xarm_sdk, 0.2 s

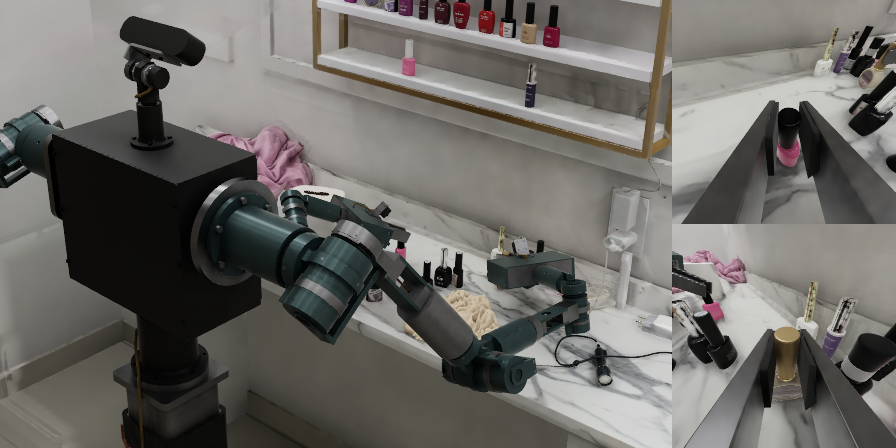R 770 -214 69, 49 83 -27, 86 -51 -1, 15. L 708 17 75, 81 -38 -45, -42 -91 1, 15. Base. Head 0 37. Camera -889 -1241 1061, 67 61 -43, 67 -74 0
right.set_servo_cartesian([770.3, -214.3, 69.3, -178.5, -74.2, 58.0])
right.set_gripper_position(159)
left.set_servo_cartesian([708.4, 16.6, 74.6, 178.9, -63.5, -23.7])
left.set_gripper_position(156)
base.move(0.0, 0.0, 0.0)
head.move(0.0, 37.2)

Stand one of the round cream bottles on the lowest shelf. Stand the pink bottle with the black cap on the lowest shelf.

right.set_servo_cartesian([770.3, -214.2, 69.3, -178.3, -74.3, 57.8])
right.set_gripper_position(0)
left.set_servo_cartesian([708.3, 15.7, 73.1, 180.0, -64.1, -22.2])
left.set_gripper_position(0)
base.move(-0.2, 0.1, 0.0)
